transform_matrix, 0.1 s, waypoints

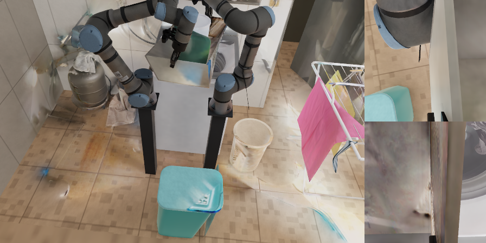R 417 -130 1221, -6 -25 -97, 99 -16 -2, 9. L -122 57 1225, 3 26 -96, 98 -17 -2, 9. Camera -1357 -90 2103, 69 4 -73, 10 -99 4
right matrix: 0.147 0.987 -0.061 0.417 0.956 -0.158 -0.247 -0.130 -0.254 -0.022 -0.967 1.221; gripper: 0.009
left matrix: 0.172 0.985 0.026 -0.122 0.949 -0.173 0.262 0.057 0.263 -0.021 -0.965 1.225; gripper: 0.009

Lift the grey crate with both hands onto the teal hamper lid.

right matrix: 0.110 0.993 -0.050 0.401 0.959 -0.119 -0.258 -0.116 -0.262 -0.019 -0.965 1.219; gripper: 0.000
left matrix: 0.132 0.991 0.013 -0.146 0.953 -0.131 0.272 0.053 0.271 -0.023 -0.962 1.223; gripper: 0.000
